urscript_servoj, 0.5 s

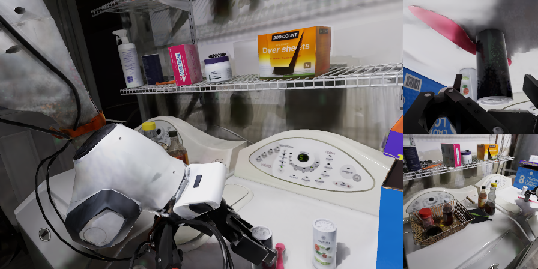R joints -45 14 25 -156 11 213 -11, 507 -207 76, 62 -26 -74, 38 92 0, 76. Camera 200 -481 416, 58 76 -29, 76 -63 -13
servoj([-0.7767, 0.2462, 0.4291, -2.7301, 0.1906, 3.7148, -0.1896])
rq_move(36)

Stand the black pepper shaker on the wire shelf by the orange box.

servoj([-0.7550, 0.2462, 0.4087, -2.7281, 0.1906, 3.7156, -0.1900])
rq_move(234)
